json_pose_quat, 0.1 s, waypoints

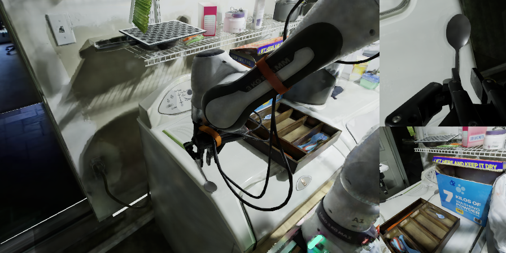R 343 204 70, -2 1 -100, 28 96 0, 22. Camera -34 528 569, 66 -47 -59, -58 -82 0
{"arm": {"position": [0.343, 0.204, 0.070], "rotation": [0.009, -0.142, -0.990, -0.003], "gripper": 0.022}}

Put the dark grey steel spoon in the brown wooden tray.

{"arm": {"position": [0.345, 0.201, 0.047], "rotation": [0.001, -0.141, -0.990, -0.001]}}
